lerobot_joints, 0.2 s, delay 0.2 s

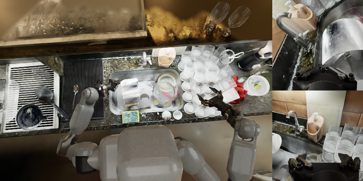R joints 42 -54 -64 124 56 -33 -52, 304 -441 420, 75 33 -57, 41 -91 1, 89. L joints 56 -54 -13 -112 21 5 53, 466 58 241, 46 -71 -53, -79 -6 -61, 3. Camera 111 -14 1377, 23 -2 -97, -8 -100 0
{"right_j1.pos": 42.4, "right_j2.pos": -53.8, "right_j3.pos": -64.3, "right_j4.pos": 124.4, "right_j5.pos": 55.6, "right_j6.pos": -33.2, "right_j7.pos": -51.5, "right_grip.pos": 100, "left_j1.pos": 55.6, "left_j2.pos": -53.9, "left_j3.pos": -12.7, "left_j4.pos": -112.3, "left_j5.pos": 21.0, "left_j6.pos": 5.1, "left_j7.pos": 53.0, "left_grip.pos": 3}

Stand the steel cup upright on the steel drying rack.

{"right_j1.pos": 42.4, "right_j2.pos": -53.8, "right_j3.pos": -64.3, "right_j4.pos": 124.4, "right_j5.pos": 55.6, "right_j6.pos": -33.2, "right_j7.pos": -51.5, "right_grip.pos": 100, "left_j1.pos": 60.1, "left_j2.pos": -43.9, "left_j3.pos": -29.9, "left_j4.pos": -118.4, "left_j5.pos": 12.7, "left_j6.pos": 6.8, "left_j7.pos": 60.5, "left_grip.pos": 0}
